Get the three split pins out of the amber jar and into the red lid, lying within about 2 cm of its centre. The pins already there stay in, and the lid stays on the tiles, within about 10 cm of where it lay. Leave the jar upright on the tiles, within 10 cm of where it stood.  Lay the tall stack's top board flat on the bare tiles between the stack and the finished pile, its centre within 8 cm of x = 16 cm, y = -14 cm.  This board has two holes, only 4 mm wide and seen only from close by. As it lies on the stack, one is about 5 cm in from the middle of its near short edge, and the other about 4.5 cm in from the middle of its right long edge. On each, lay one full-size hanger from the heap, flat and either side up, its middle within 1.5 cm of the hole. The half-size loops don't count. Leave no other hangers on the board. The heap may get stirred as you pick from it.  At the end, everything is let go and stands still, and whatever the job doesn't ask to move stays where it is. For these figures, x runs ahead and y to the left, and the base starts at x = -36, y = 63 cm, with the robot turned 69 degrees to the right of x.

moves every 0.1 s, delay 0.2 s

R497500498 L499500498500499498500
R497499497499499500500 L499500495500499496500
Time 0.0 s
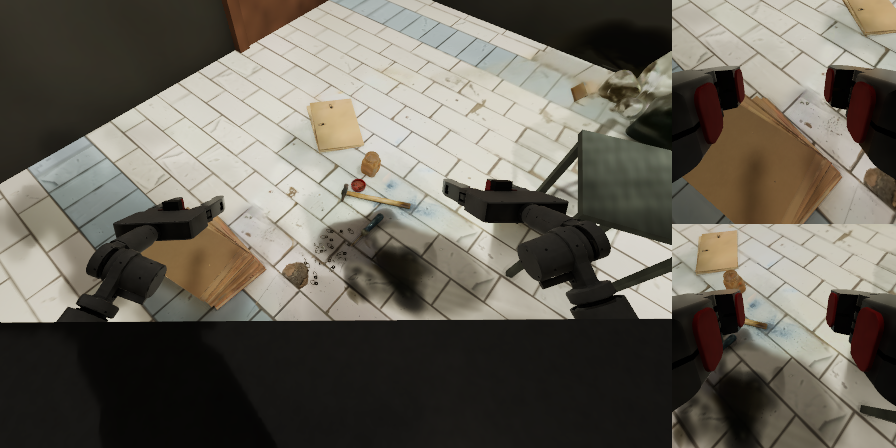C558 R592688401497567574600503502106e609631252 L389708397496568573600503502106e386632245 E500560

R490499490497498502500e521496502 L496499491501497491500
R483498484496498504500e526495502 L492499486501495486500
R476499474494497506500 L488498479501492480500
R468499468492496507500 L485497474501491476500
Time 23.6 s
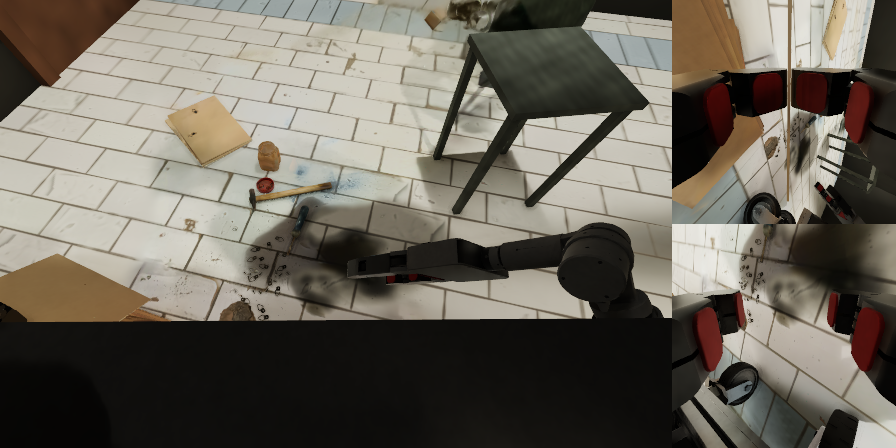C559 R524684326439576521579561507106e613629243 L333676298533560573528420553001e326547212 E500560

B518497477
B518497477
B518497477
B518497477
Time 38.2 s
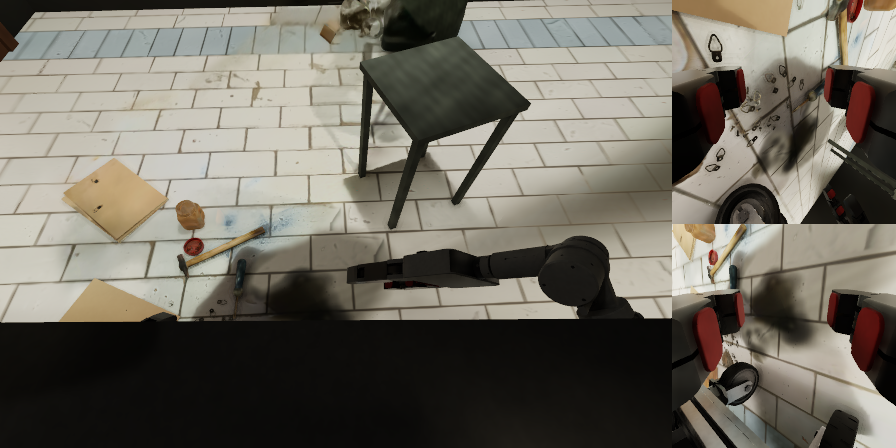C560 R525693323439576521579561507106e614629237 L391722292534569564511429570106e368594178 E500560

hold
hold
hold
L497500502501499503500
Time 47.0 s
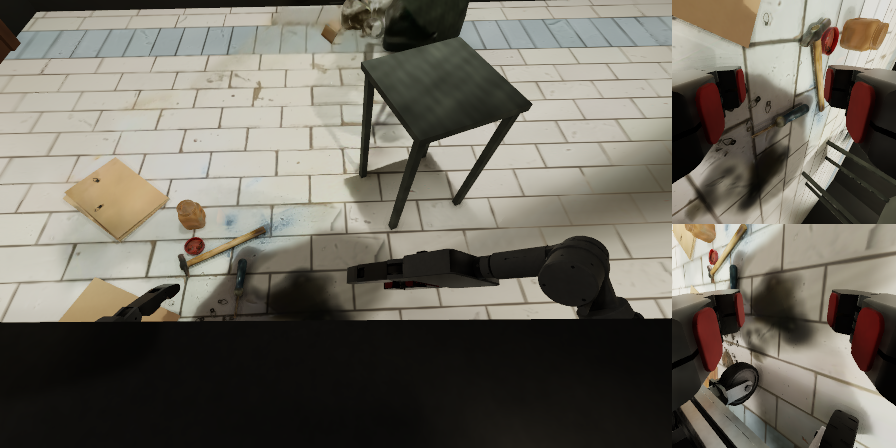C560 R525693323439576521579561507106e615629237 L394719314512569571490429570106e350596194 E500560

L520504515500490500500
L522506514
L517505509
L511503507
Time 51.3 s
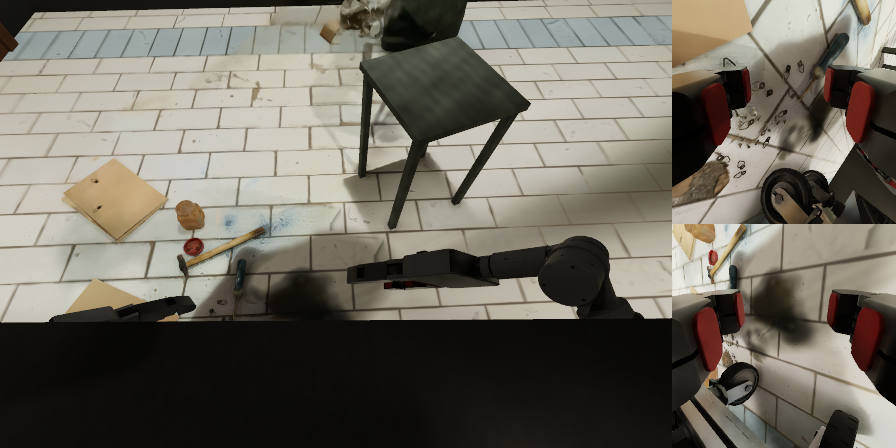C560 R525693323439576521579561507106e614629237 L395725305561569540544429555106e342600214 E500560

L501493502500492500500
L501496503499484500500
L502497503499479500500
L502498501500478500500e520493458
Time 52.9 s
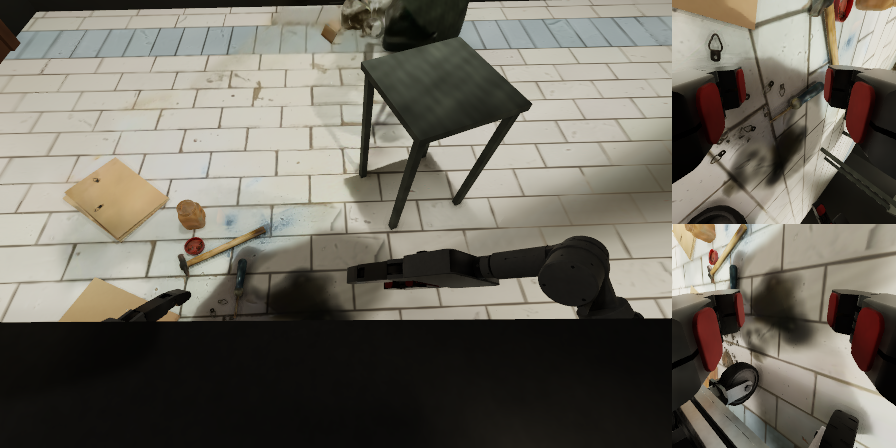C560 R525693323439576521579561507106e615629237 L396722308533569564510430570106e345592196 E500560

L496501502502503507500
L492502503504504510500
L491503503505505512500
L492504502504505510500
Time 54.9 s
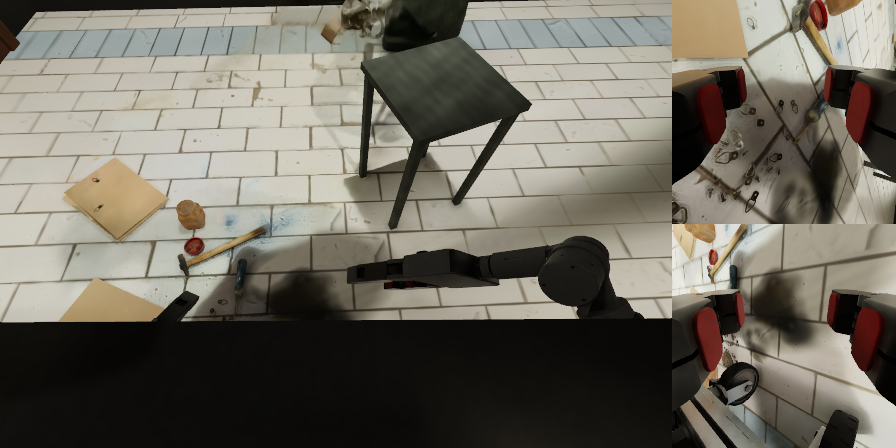C560 R525693323439576521579561507106e615629237 L395725309510566574546431556106e361600187 E500560

L490503500
L490503500
L491503501
L491503501
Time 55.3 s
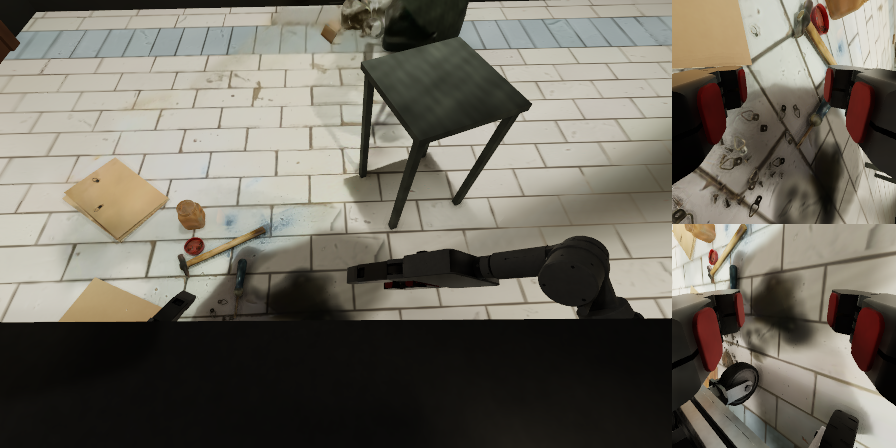C560 R525693323439576521579561507106e615629237 L392725310510566574546431556106e360600187 E500560

L491503500
L491503500
L491503500
L495498501
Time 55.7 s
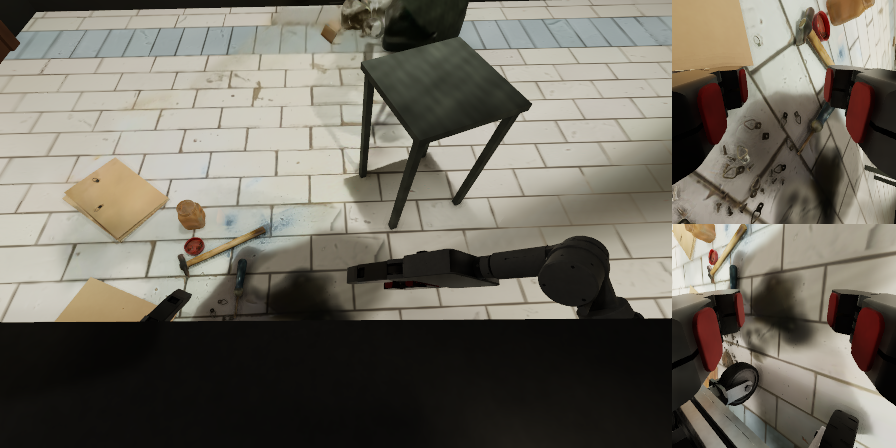C560 R525693323439576521579561507106e615629237 L389725311510566574546431556106e358599188 E500560

L499494501
L501494499498500498500
L501495497497500496500
L502497496494500490500
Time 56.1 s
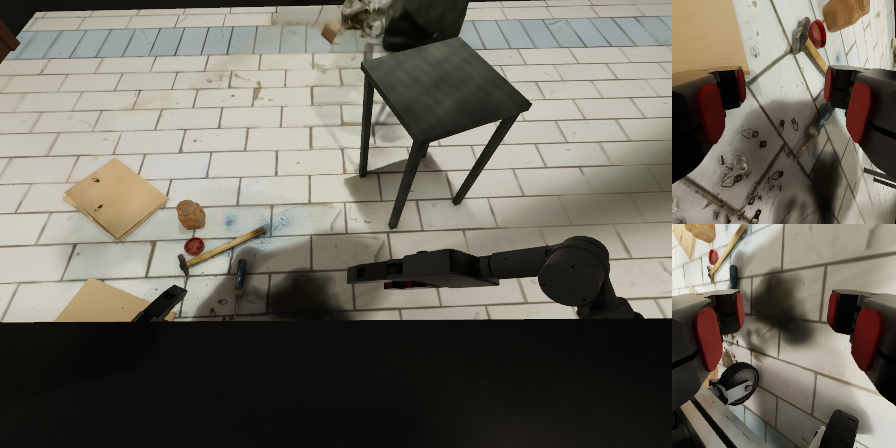C560 R525693323439576521579561507106e615629237 L387723313510566574545431556106e353597191 E500560

L504499495492499484500
L505500495492499482500
L505499496492500482500
L504499496493500485500
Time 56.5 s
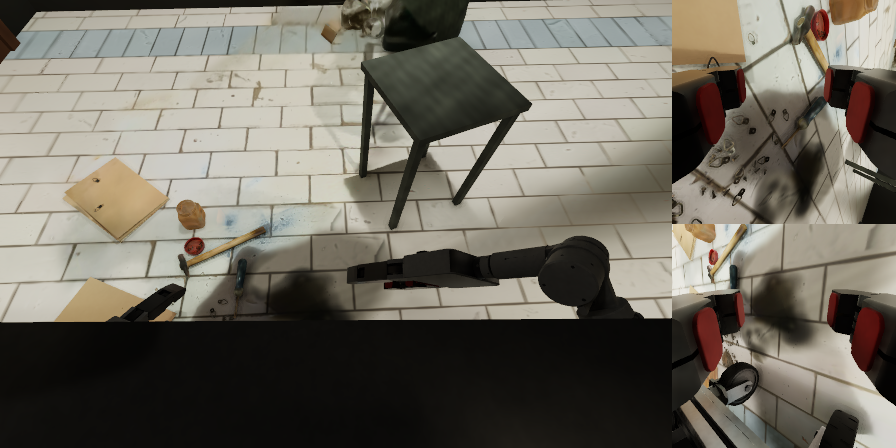C560 R525693323439576521579561507106e615629237 L389721312523569568530428563106e345592196 E500560

L503498499495500489500
L503498500497500492500
L502497501499500495500
L501498502
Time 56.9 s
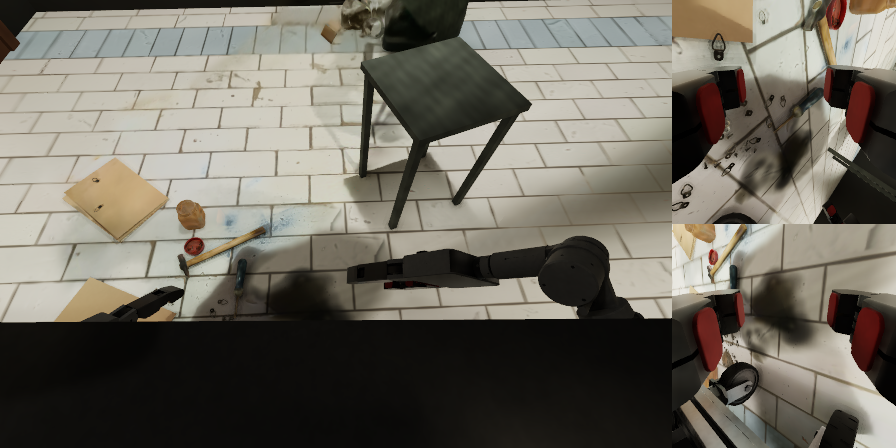C560 R525693323439576521579561507106e615629237 L391722310536570562517430569106e343591198 E500560

L501498502
L500498502
L500498501
L500498501
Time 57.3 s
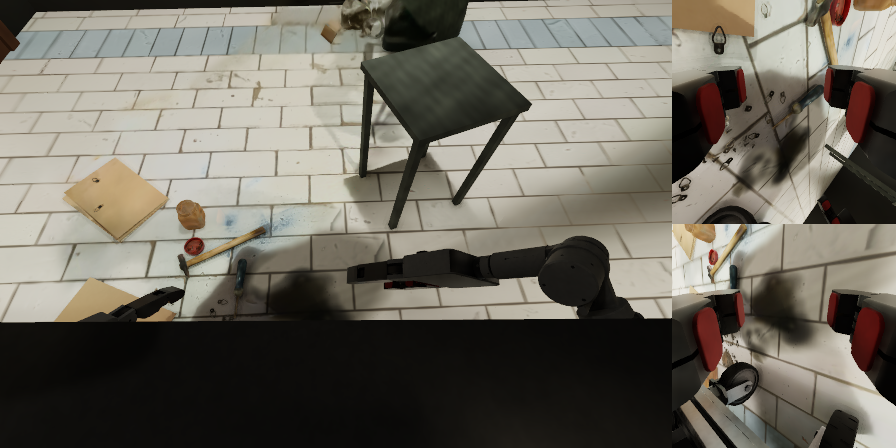C560 R525693323439576521579561507106e615629237 L391721310537569562516430569106e343591198 E500560

hold
hold
hold
hold
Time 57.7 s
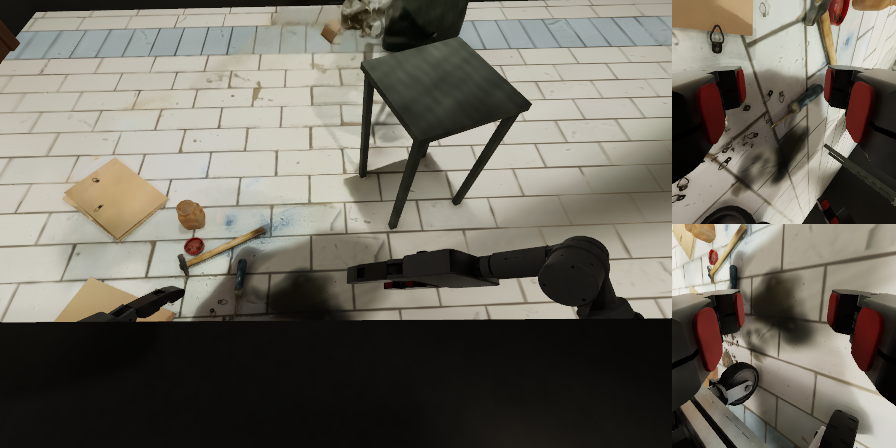C560 R525693323439576521579561507106e614629237 L391721310537569562516429569106e343591198 E500560

L493500504
L486501507500499500500
L481502510
L479503511500499500500
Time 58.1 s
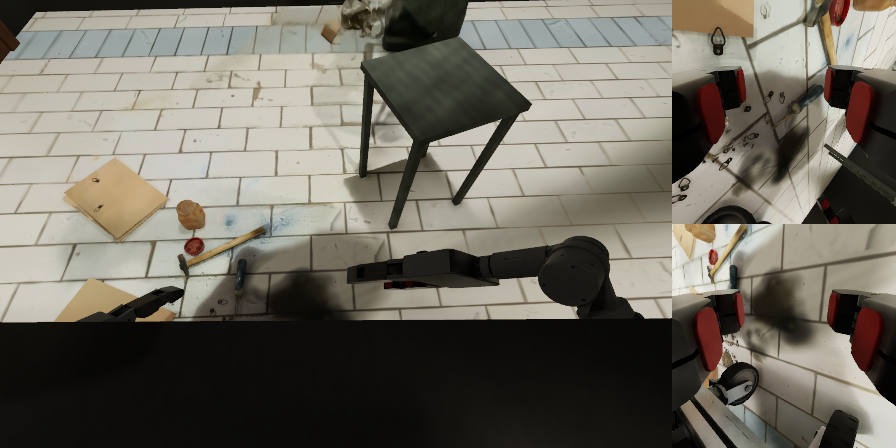C560 R525693323439576521579561507106e614629237 L388721311536569562516429569106e344592199 E500560

L485504509
L492505505
L496505501
L498506497
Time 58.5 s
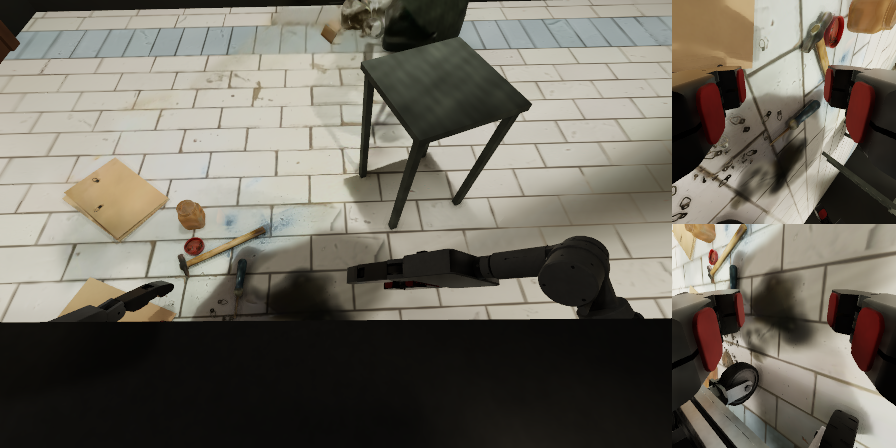C560 R525693323439576521579561507106e614629237 L381723315535569563515429569106e344594200 E500560

L498506495
L499506494
L494503499
L488501503
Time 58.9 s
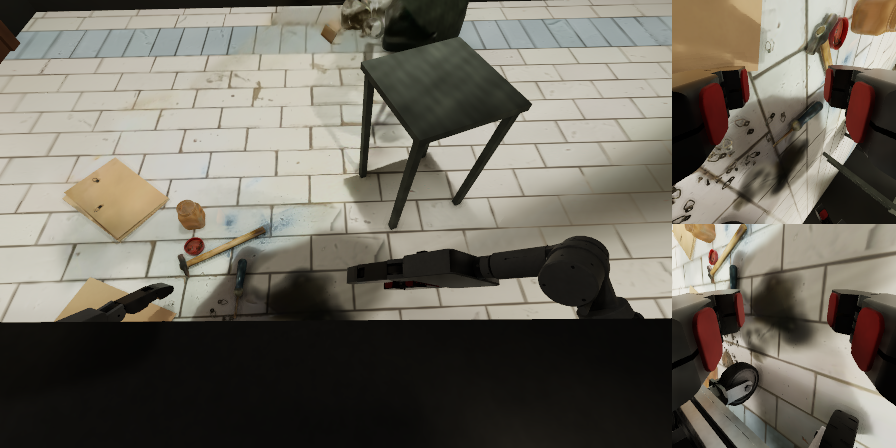C560 R525693323439576521579561507106e614629237 L381726313536569563514429569104e346596200 E500560

L485500506
L483500507
L482500506
L483499506
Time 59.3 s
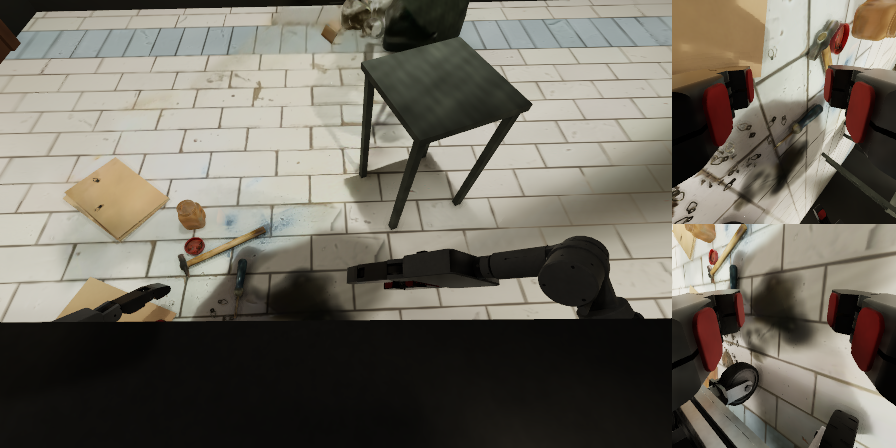C560 R525693323439576521579561507106e614629237 L377726315537569563513429569103e346598201 E500560

L483500507
L483500507
L482500507
L483500507e502505507
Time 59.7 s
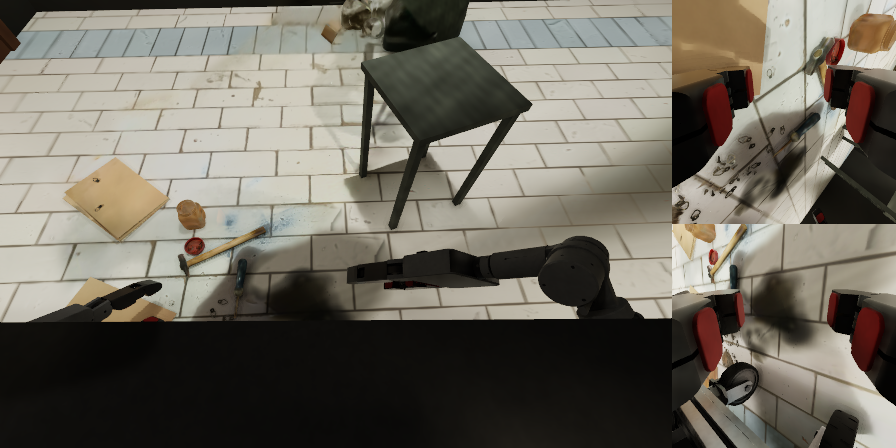C560 R525693323439576521579561507106e614629237 L370726317537569563513429570103e346599205 E500560

L486499506e502505505
L489500504
L494495503
L498490503
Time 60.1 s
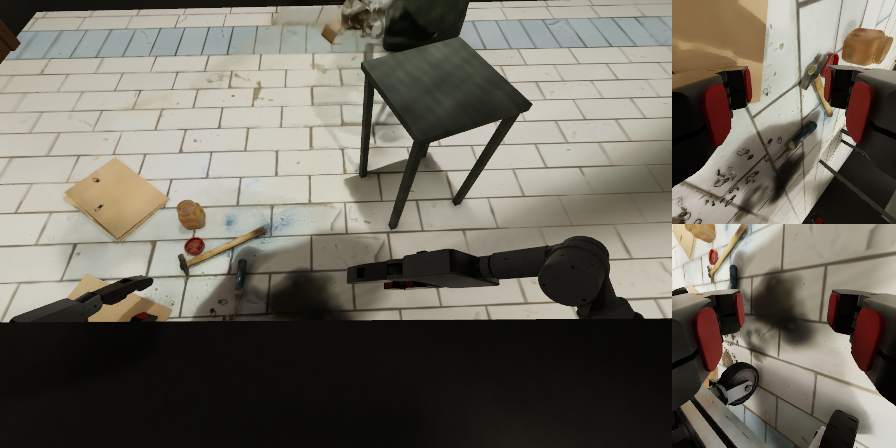C560 R525693323439576521579561507106e614629237 L364726320537569563513429569104e345600207 E500560

L506490500
L513491497
L521494494
L526497493
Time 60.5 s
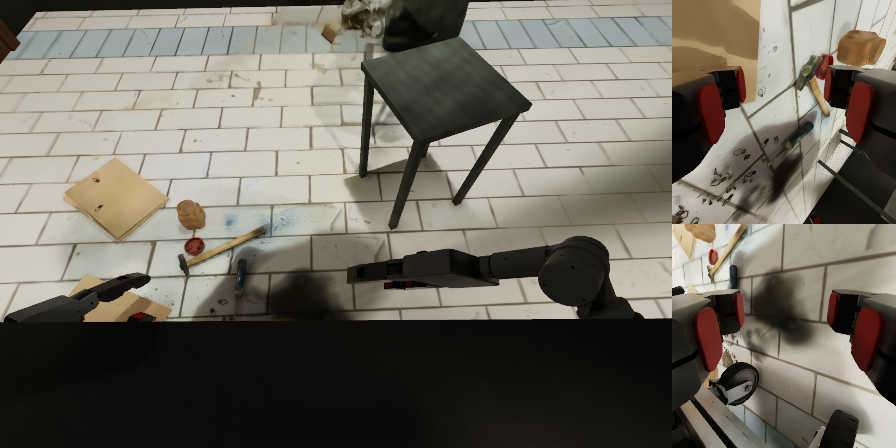C560 R525693323439576521579561507106e614629237 L365722321536569563514429569106e344598205 E500560

L522498494
L514499496
L506500498
hold
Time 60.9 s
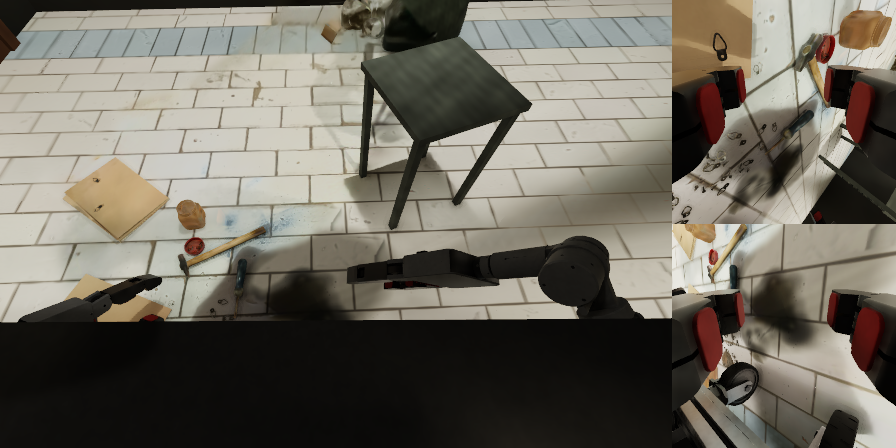C560 R525693323439576521579561507106e614629237 L375721318536569563515429569106e344595202 E500560

hold
hold
L495501505
L491502510
L492504509
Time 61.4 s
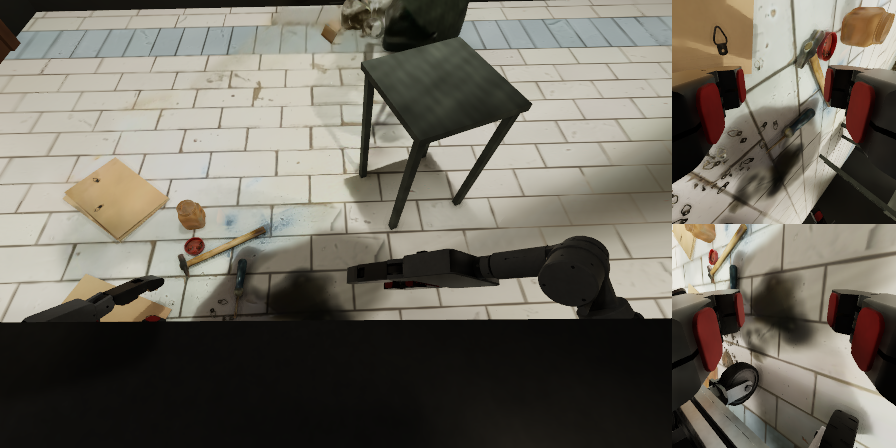C560 R525693323439576521579561507106e614629237 L375722318536569563515430570106e344595203 E500560

L495505507
L497506501
L498506497
L499506495
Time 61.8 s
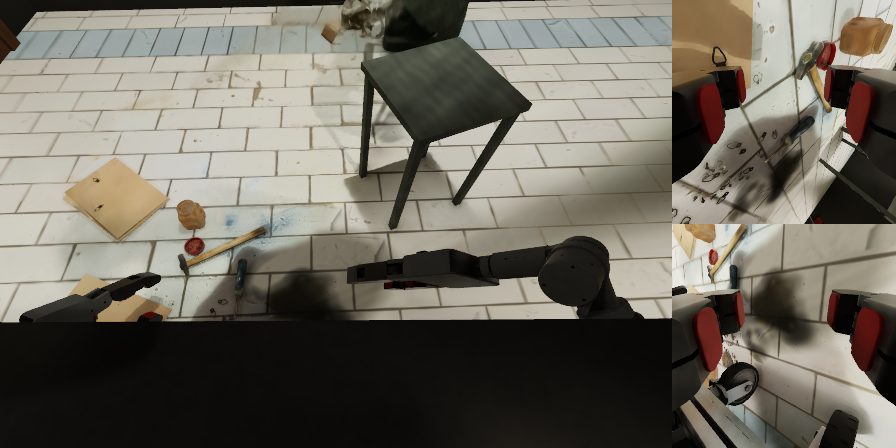C560 R525693323439576521579561507106e614629237 L371724321535569563515429569106e344598205 E500560

L498506495
L493503498
L489501502
L485500505
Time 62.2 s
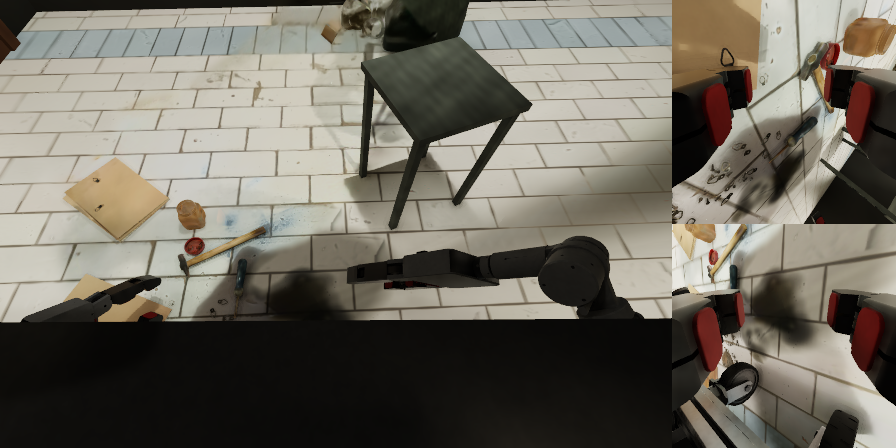C560 R525693323439576521579561507106e614629237 L370726320536569563514429569103e346600206 E500560

L482500507
L480500507
L481500506
L481500506
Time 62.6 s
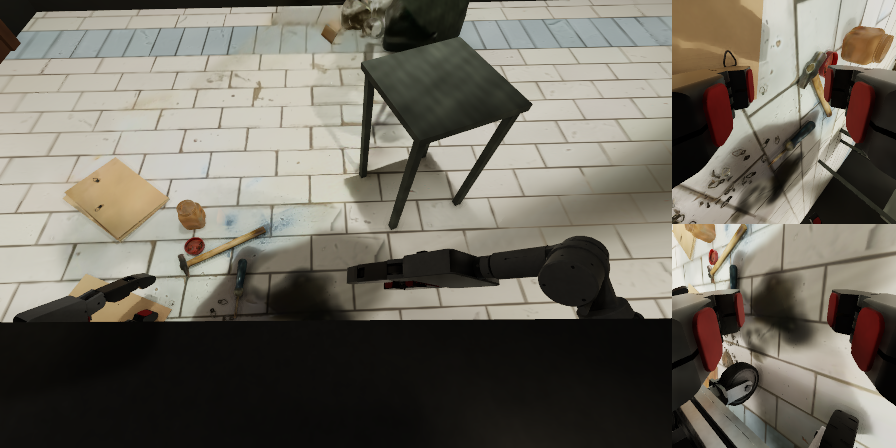C560 R525693323439576521579561507106e614629237 L364726322537569563513429569102e345601209 E500560

L482500506
L482499507
L481500506
L481500506e501505513
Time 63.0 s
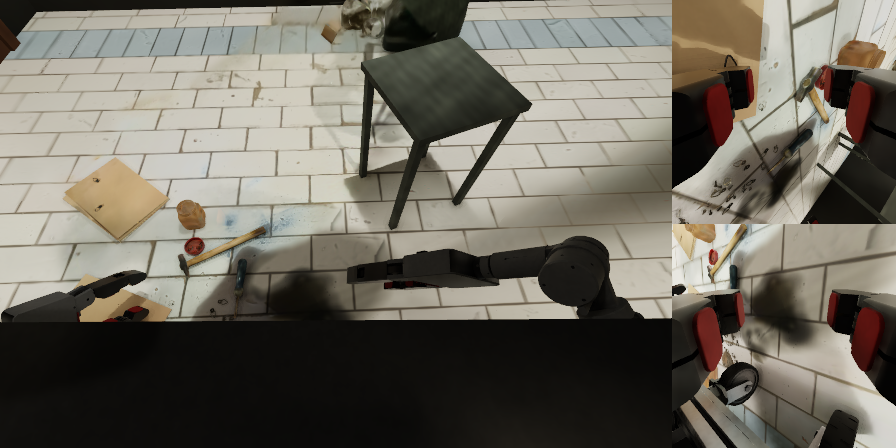C560 R525693323439576521579561507106e614629237 L357726325537568563513429569102e344602214 E500560

L481500507e501505513
L482500507
L482499507
L485500505
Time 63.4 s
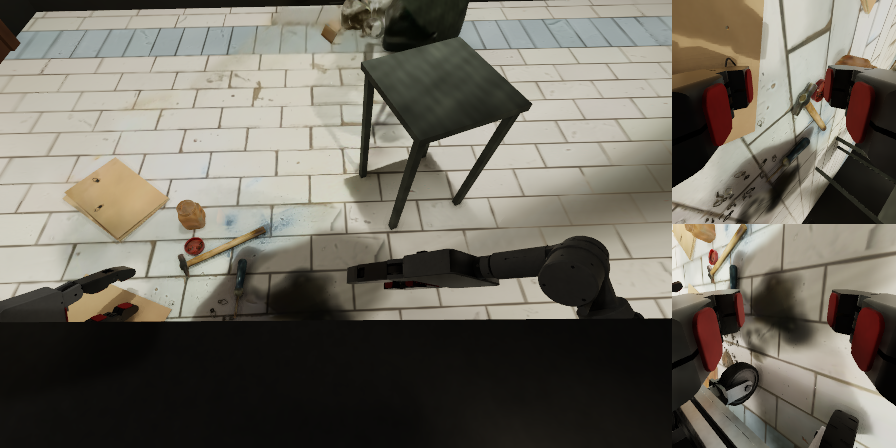C560 R525693323439576521579561507106e614629237 L349726328536568563513429569103e343604220 E500560

L488500505
L494496503
L498492502
L502490500
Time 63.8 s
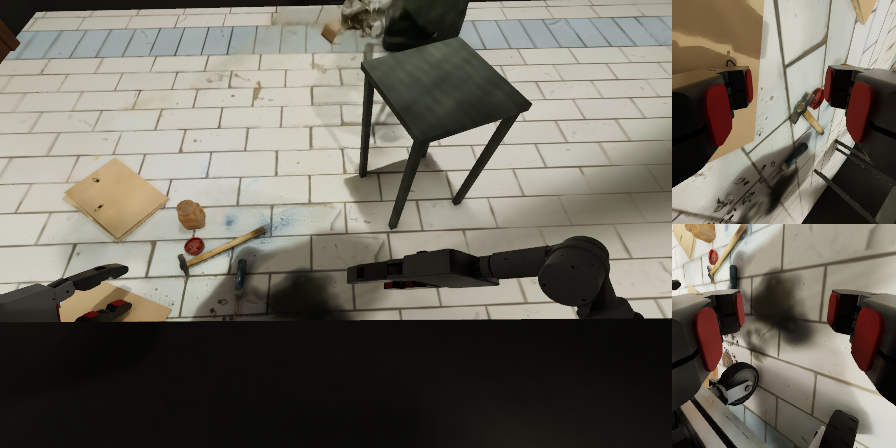C560 R525693323439576521579561507106e614629237 L344725330536568563514429569105e342603225 E500560

L505490499
L512493498
L518496497
L516498497
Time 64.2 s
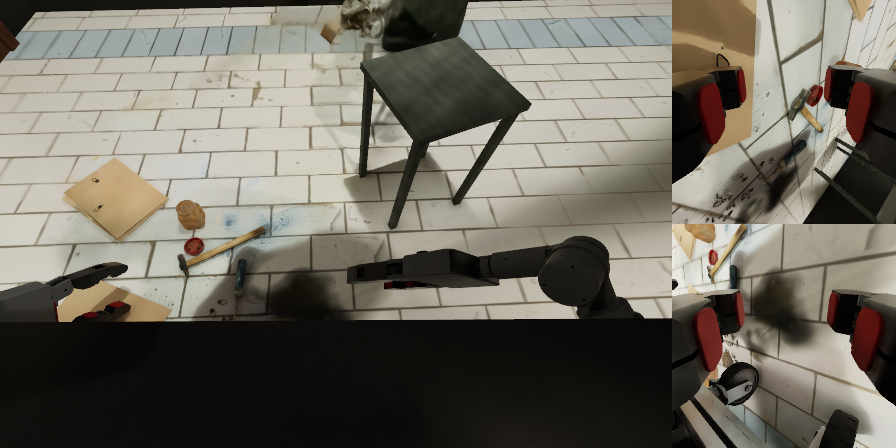C560 R525693323439576521579561507106e614629237 L346722329536569563515429569106e342601220 E500560

L511499497
L505499499
hold
hold
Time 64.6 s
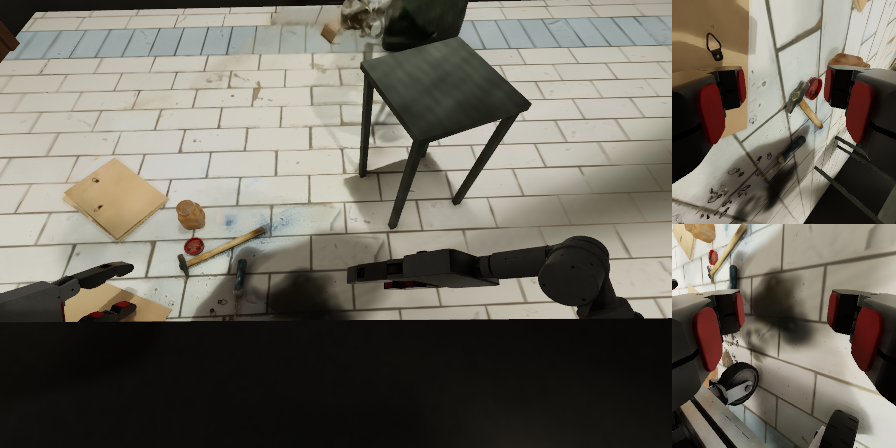C560 R525693323439576521579561507106e614629237 L351721329536569563515429569106e342600216 E500560

hold
L495501501500499500500
L489502503
L488503503
L490503504
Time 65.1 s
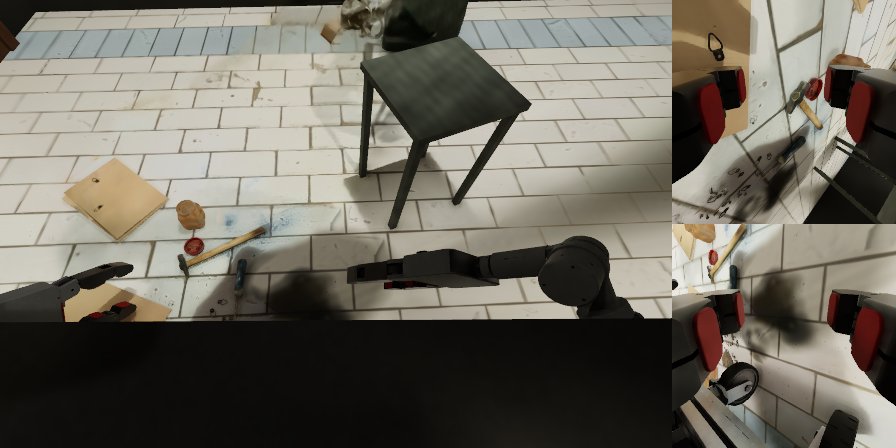C560 R525693323439576521579561507106e614629237 L349722328535569563514430570106e342601217 E500560

L494504502
L499505501
L499505498
L499505496
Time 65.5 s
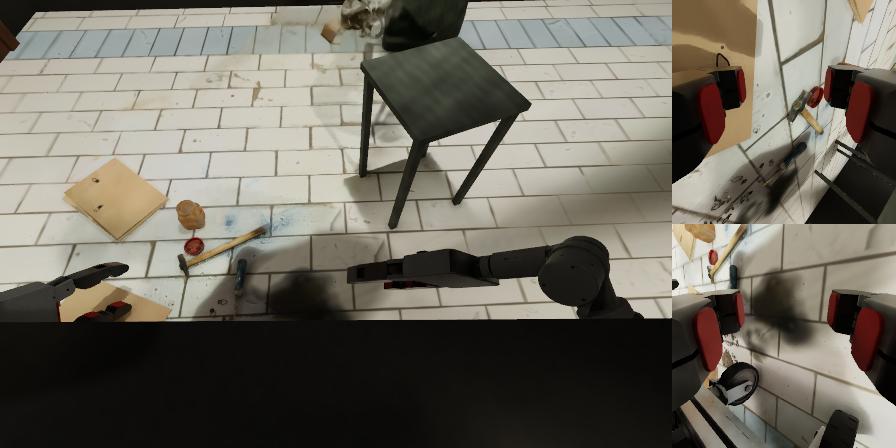C560 R525693323439576521579561507106e614629237 L346724329535569563514430570106e342602221 E500560

L498505495
L499504495
L495502499
L491501502
